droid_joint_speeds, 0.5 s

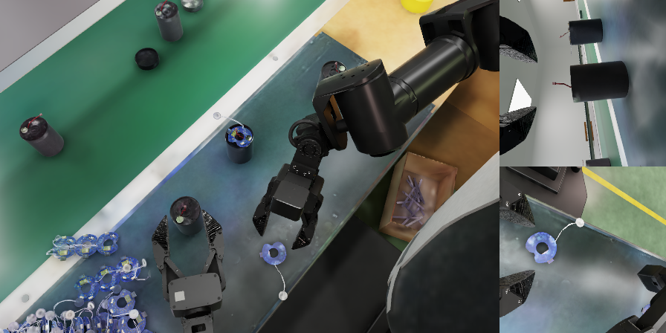R joints -41 -34 78 -121 -1 53 50, 244 55 37, -16 48 -86, 95 31 0, 59. L joints -25 69 -87 -104 -147 39 -27, 384 154 134, 80 -59 -14, 60 79 12, 59. Camera 175 217 792, 26 -29 -92, -75 -66 0

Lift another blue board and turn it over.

[0.02, 0.05, 0.03, 0.06, 0.01, -0.01, -0.04, 0.35, 0.00, 0.00, 0.00, 0.00, 0.00, 0.00, 0.00, 0.35]
